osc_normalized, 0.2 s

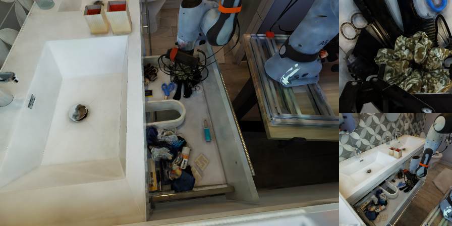R 424 -75 -212, -1 0 -100, 92 -40 -1, 85. Camera 473 512 435, 2 -45 -89, -100 -5 0

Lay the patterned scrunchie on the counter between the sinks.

[0.002, -0.003, 0.004, 0.000, 0.000, 0.000, -1.00]
